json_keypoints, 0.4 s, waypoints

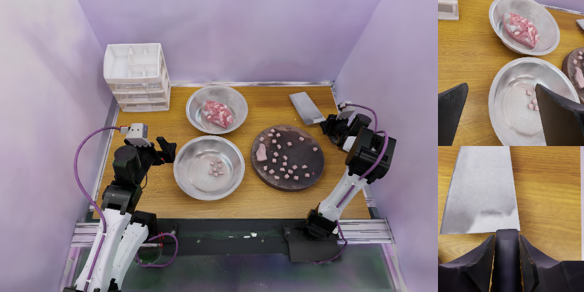R 473 -457 52, 92 18 -36, 18 -98 -4, 30. L 250 236 247, 94 -25 -25, -17 -94 30, 86. Camera -169 45 965, 50 -1 -87, -1 -100 0
{"right": {"points": [363.3, -478.3, 94.7, 468.9, -432.3, 52.6, 477.8, -481.3, 50.9]}, "left": {"points": [138.3, 265.8, 277.5, 241.4, 186.1, 263.4, 259.5, 285.2, 231.6]}}

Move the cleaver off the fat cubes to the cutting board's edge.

{"right": {"points": [373.1, -483.0, 75.4, 481.7, -446.9, 37.8, 486.1, -466.4, 37.4]}, "left": {"points": [138.3, 265.8, 277.7, 241.4, 186.1, 263.6, 259.6, 285.2, 231.9]}}
